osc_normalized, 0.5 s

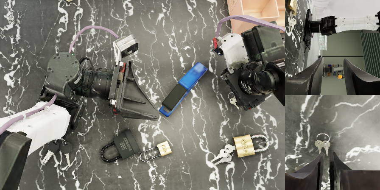R 308 -242 24, 20 11 -97, 50 -87 1, 10. L 276 -27 132, -25 -97 0, 2 -1 100, 29. Camera 160 10 750, 24 -3 -97, -10 -100 1

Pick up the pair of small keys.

[0.000, -0.001, -0.024, -0.007, 0.016, -0.002, 0.77, 0.000, 0.000, 0.000, 0.000, 0.000, 0.000, 0.32]
